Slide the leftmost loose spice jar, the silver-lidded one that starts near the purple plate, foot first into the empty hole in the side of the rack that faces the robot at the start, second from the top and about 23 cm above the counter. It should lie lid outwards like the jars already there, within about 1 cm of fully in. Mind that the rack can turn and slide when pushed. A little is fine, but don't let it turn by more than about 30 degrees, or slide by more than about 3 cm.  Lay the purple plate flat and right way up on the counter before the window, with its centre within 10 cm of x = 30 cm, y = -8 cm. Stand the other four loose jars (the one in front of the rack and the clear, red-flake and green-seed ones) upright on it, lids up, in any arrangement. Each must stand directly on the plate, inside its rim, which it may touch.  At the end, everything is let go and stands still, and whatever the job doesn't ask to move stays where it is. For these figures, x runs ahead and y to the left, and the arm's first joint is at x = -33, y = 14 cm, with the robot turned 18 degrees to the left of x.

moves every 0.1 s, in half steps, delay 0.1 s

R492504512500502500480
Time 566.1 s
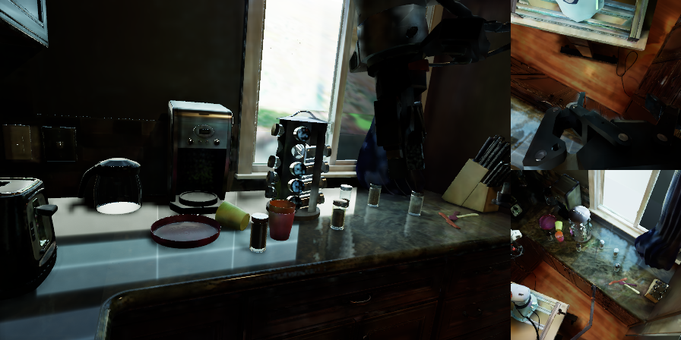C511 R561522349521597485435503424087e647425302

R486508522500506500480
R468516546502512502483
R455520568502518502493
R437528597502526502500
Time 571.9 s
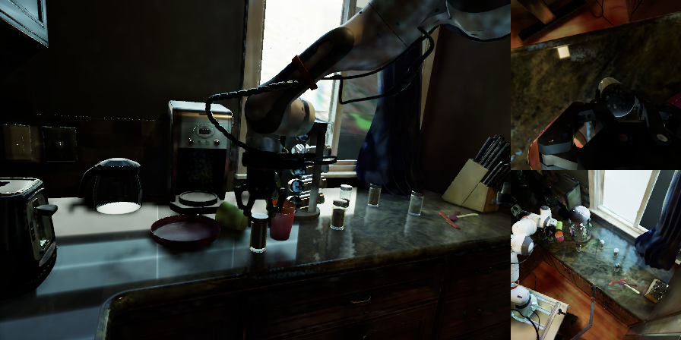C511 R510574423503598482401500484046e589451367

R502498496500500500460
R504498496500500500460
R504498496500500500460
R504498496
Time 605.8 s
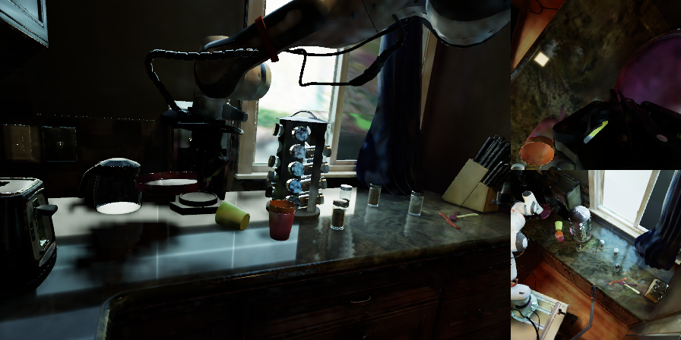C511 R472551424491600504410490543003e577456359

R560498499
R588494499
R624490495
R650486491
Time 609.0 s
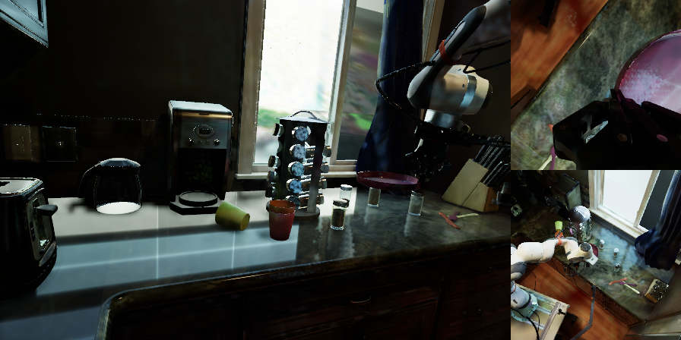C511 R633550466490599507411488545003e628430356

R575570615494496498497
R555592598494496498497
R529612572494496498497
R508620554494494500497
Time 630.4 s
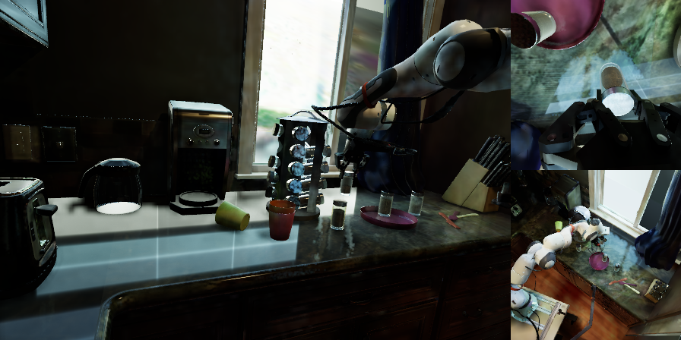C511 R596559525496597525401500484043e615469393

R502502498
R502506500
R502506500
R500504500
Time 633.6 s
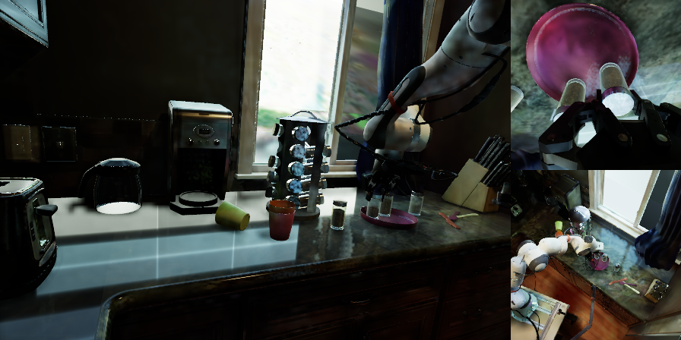C511 R615572500497597525401501484043e621451383

hold
hold
hold
R500500496
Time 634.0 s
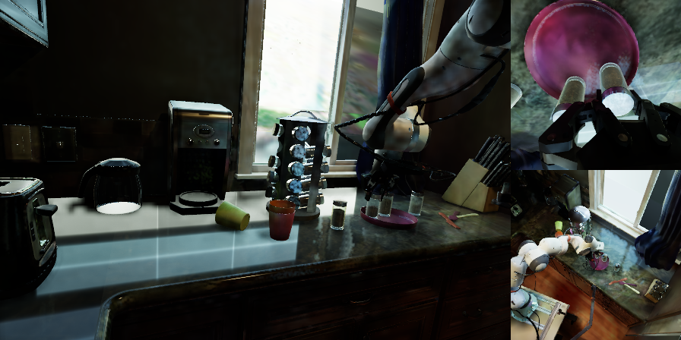C511 R615572501497597525401501484043e621452383

R500500496
R500500496
R500500496
R500500496
R500500496
R500500496500500500516
R500498496500500500516
R500498496500500500516
R500498496500500500511
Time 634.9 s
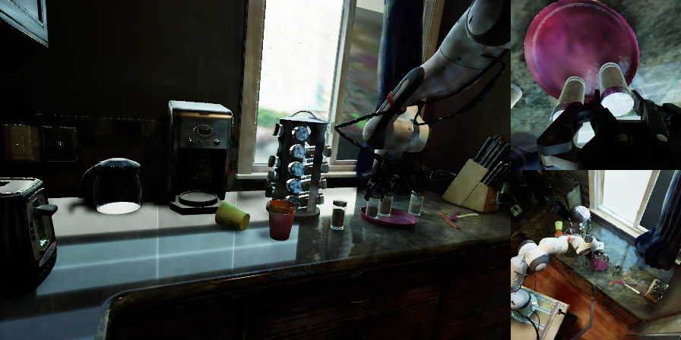C511 R615572501497597525401501484053e621452383

R500486496
R500474496
R500446496
R500422494
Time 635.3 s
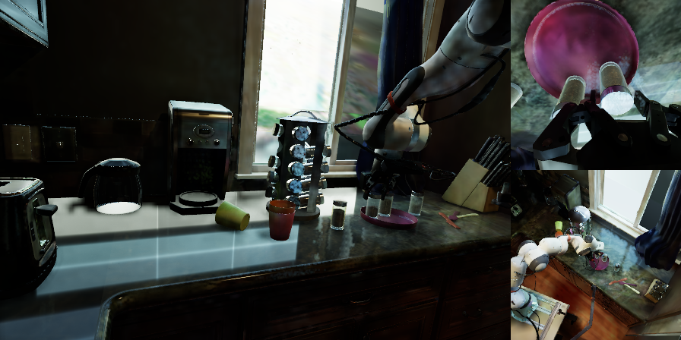C511 R614571501496597526401501484059e621451383

R490398482496500500508
R480384468494498498508
R447412440492496498507
R421450417490496496500
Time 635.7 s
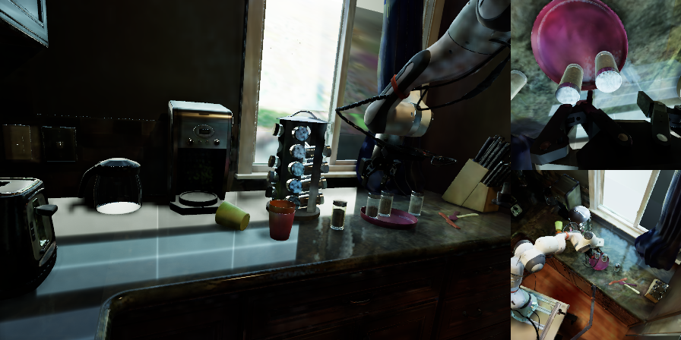C511 R612558501494596526402499483067e621446378

R403490397490496494500
R395512387488496492500
R397518387490496492500
R403516393492496492500
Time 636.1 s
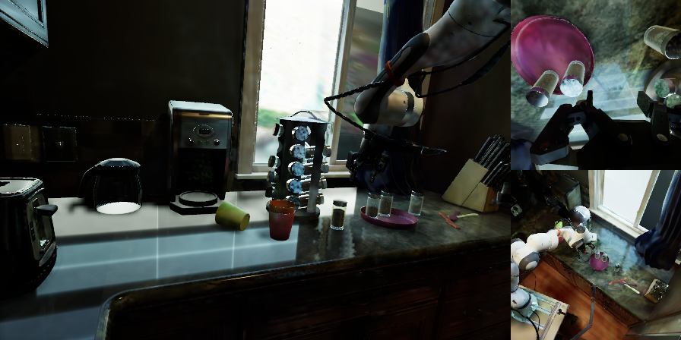C511 R595556490494597522402498479068e618441371

R419508407494498494500
R431504419496498494500
R449500436
R464498448498500496500
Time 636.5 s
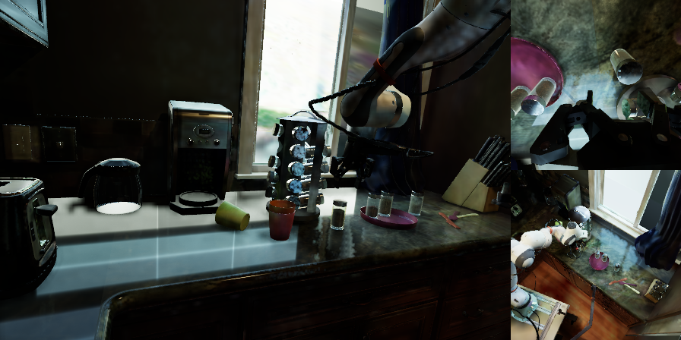C511 R580558477494598517403499475068e614438367

R480496464
R492496474
R502494484
R506494488
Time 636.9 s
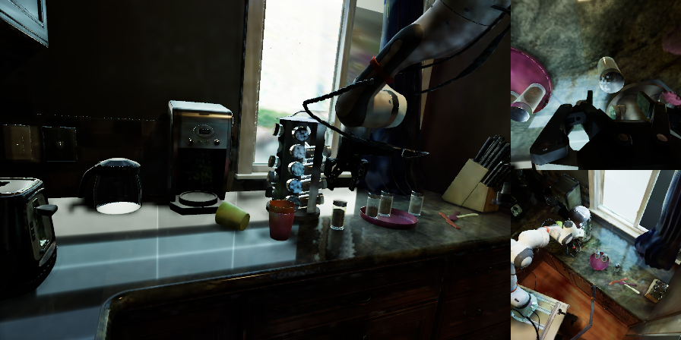C511 R575559472494599516403498474068e613437365

R508494492
R506494492
R506492492
R506492494
R504494494
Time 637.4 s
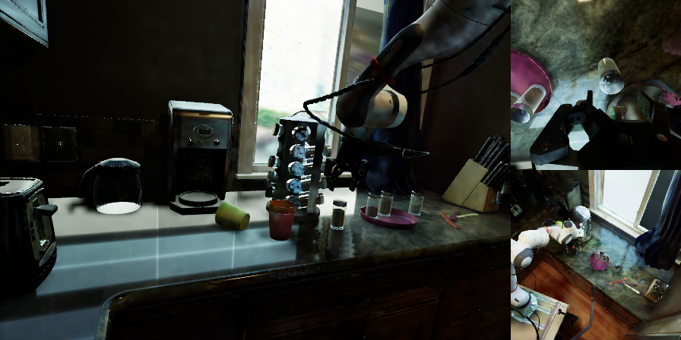C511 R575559471495599516403499475068e613437365

R502494494
R502498496
hold
hold
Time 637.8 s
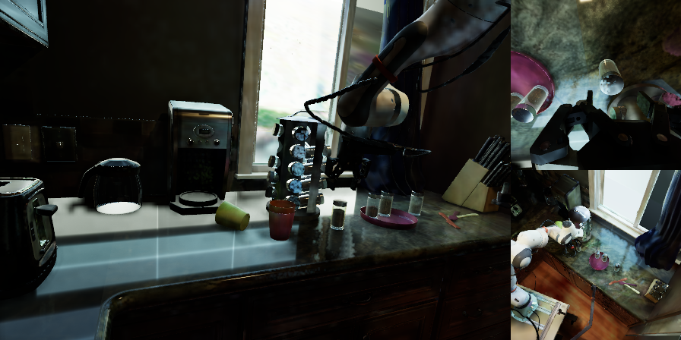C511 R576558470496599516403500476068e613436364

R500502504
R500502504
R500502504
R500502504
R500502504
R500502504
R500502504
R500516504
R500530504
R498554506
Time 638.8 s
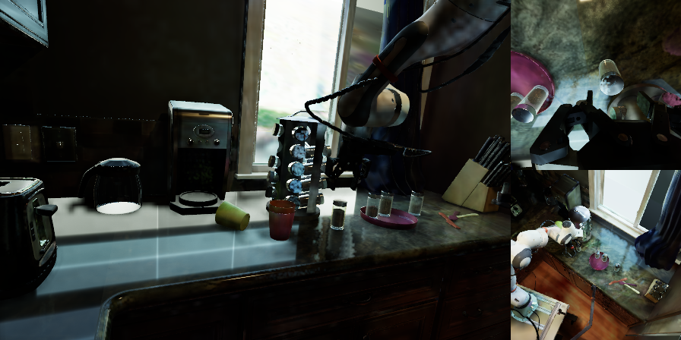C511 R576558470496599517403500476068e613436364

R498574506
R496580508
R494578508
R492560508
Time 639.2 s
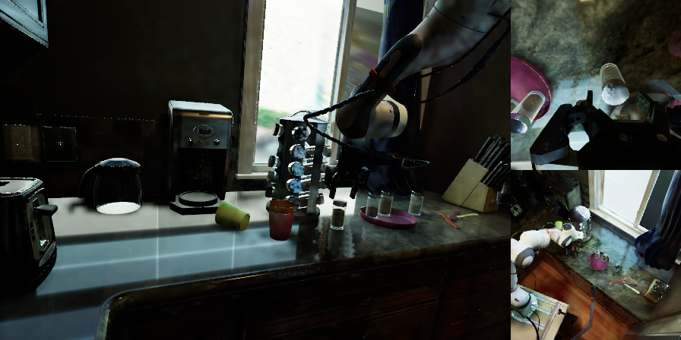C511 R576567470497599517403501475068e612439367

R492542508
R490522508
R490510508
R490504508
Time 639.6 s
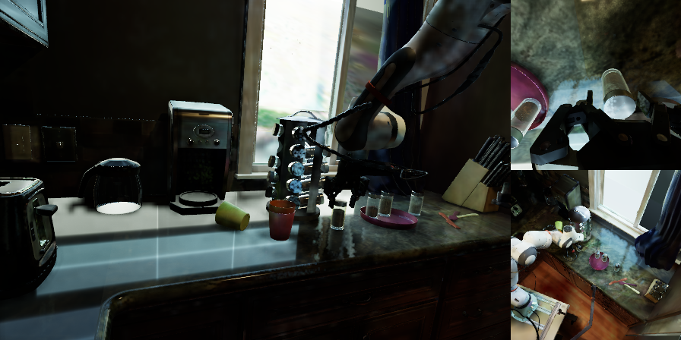C511 R577573470497599517403501475068e610441370

R490504508
R490506506
R494506506
R496506504498500502460
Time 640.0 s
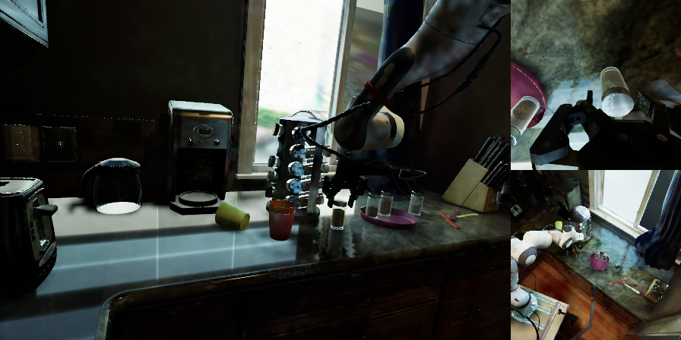C511 R575573471497598517403501475068e610442370

R500504502498500502460
R502500500498500500460
R502498498500500500460
R502484498500498500460
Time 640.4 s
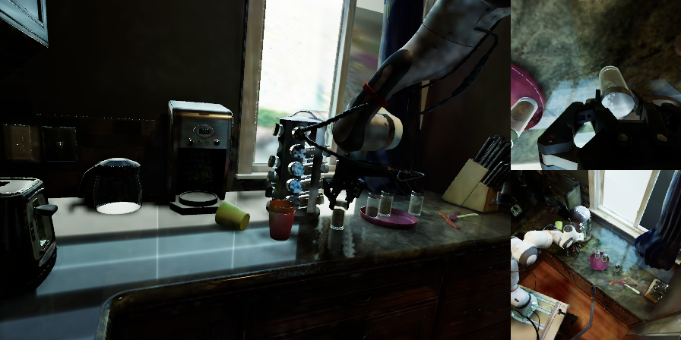C511 R575574472496598517403500476045e610443371

R502472496500498500460
R502446496500498500460
R502420494498498500460
R504412490
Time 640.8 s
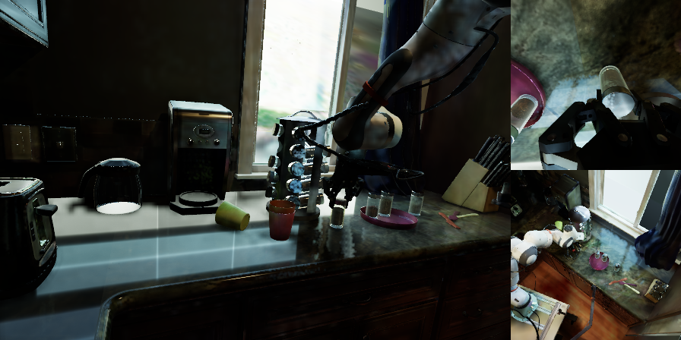C511 R575572473496598518403500476043e610442370

R506410486
R508428482
R510448482
R510468482
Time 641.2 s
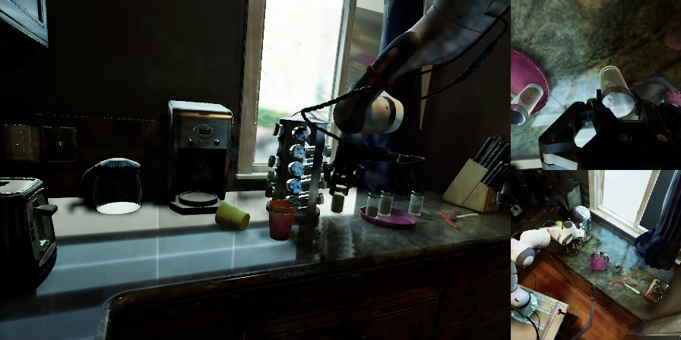C511 R574562474495598517403499476043e612439367

R510480482
R510486482
R510486484
R510486486
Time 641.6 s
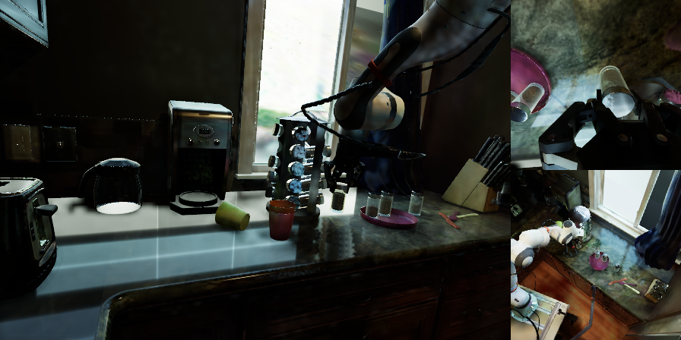C511 R574560473495598517403499476043e612438366

R510488488
R508492490
R508496494
R506500498
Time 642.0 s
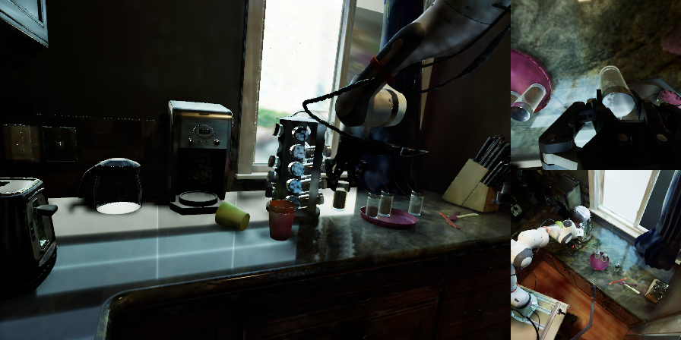C511 R574558472495599516403499475043e613437365

R504502500
R504504504
R502502504
R500502506
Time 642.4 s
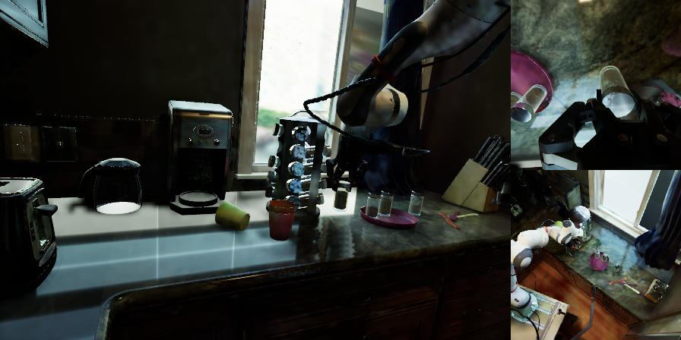C511 R575558471496599516403500475043e613436364

R498502504
R498502504
R498502504
R498502504
R498502504
R510500508
R524500512
R554500518
R578500523
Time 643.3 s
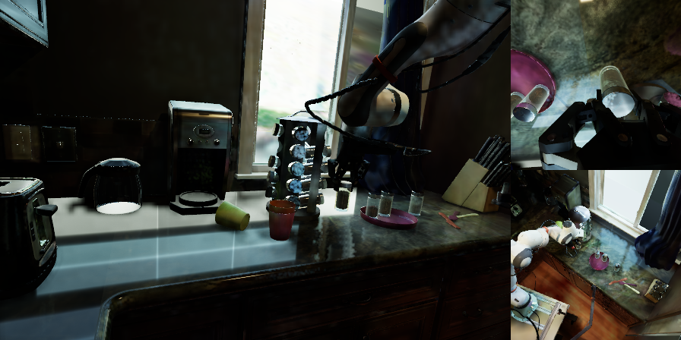C511 R577558472496599516403500475043e614436364

R608500529
R628498533
R640498533
R642496533
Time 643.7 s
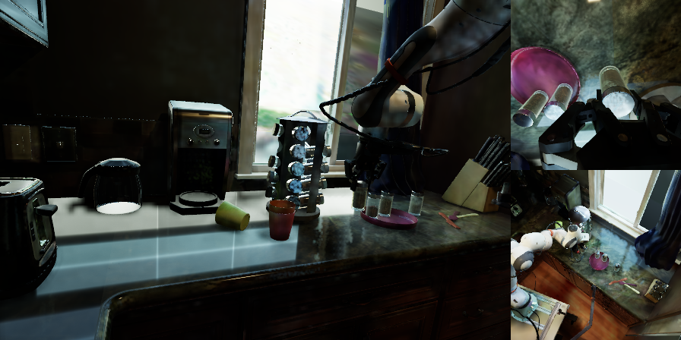C511 R594558477498599516403502475043e618436366

R638498531
R630500533
R602524529
R576548527
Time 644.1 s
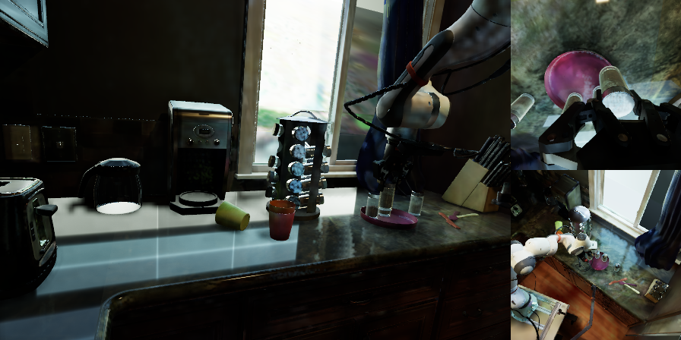C511 R616558480499599517403503476043e624436367

R538570524
R510582524
R492572524
R486560524504500506490
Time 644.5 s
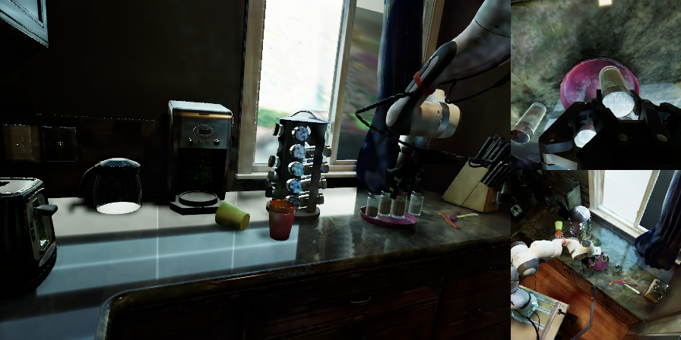C511 R627565481498599515403502475043e627439371

R486540524504500506490
R486526522504500506490
R488514520504500506490
R488508520504500506490
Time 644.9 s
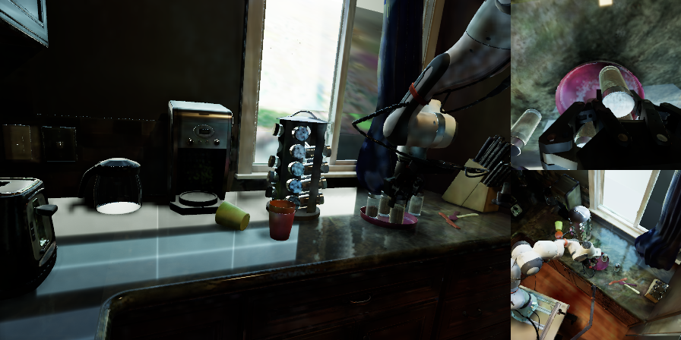C511 R627571482499599514403502475043e626442375

R488506518504500506490
R488506518504500506490
R488508516504500506490
R492508514504500504490
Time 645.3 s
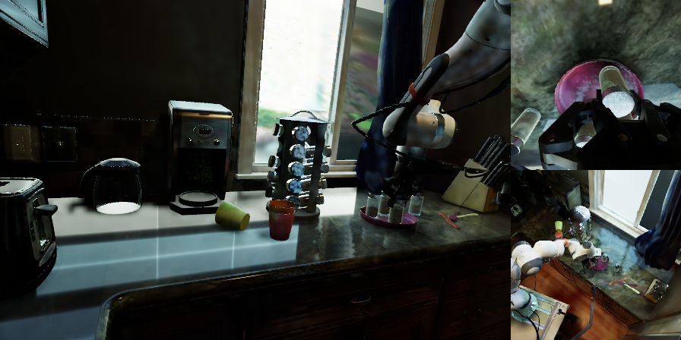C511 R626571482498599515403502475043e626442375

R496508510
R498504506
hold
hold
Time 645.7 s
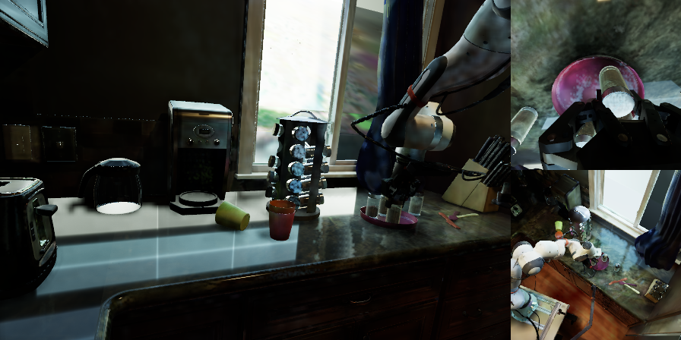C511 R626573484497599517403501475043e626443376

hold
hold
hold
hold
R500498498500500500516
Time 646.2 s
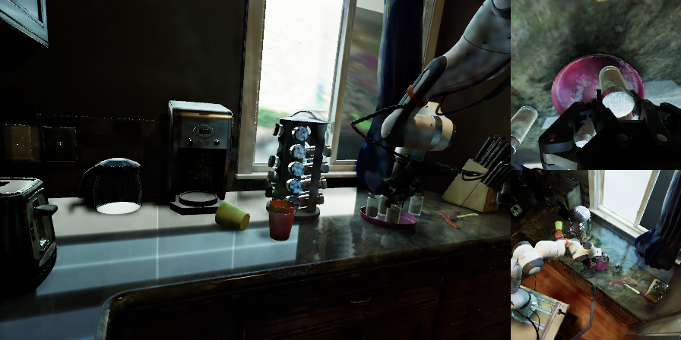C511 R625573484496599517403501475043e626443376

R500498498500500500516
R500498498500500500516
R500498498500500500511
R500484496
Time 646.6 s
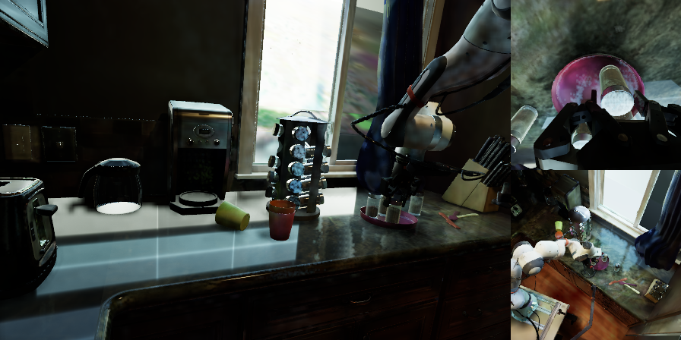C511 R625572484496598517403501475057e626443376

R500470496
R500440496
R502414494
R518398502496508500508
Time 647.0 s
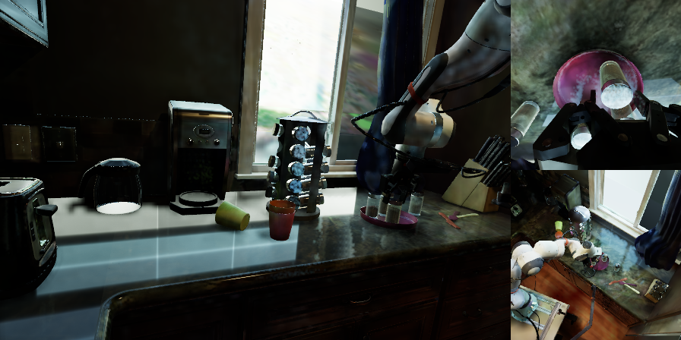C511 R625569486496598519403501475059e626442375

R536388514496516500508
R574424541496534498507
R603464565498548498500
R621502585498556496500
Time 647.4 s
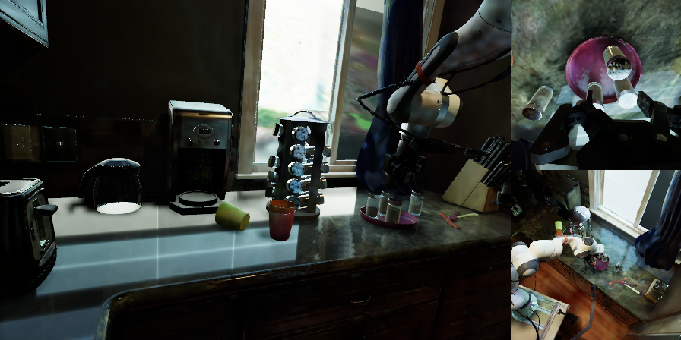C511 R630553491496598521401499483067e628439371

R627528599498560496500
R623540611498562496500
R619544617500562496500
R605538611500558496500
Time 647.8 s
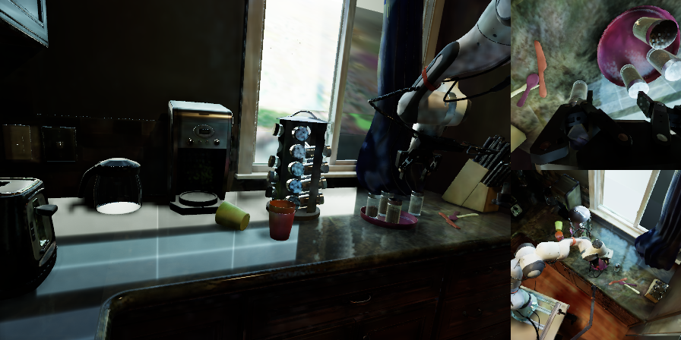C511 R648553503502597524401500511067e630446379

R595534605500552498500
R575528585500544498500
R559522571498536498500
R538518550498526498500
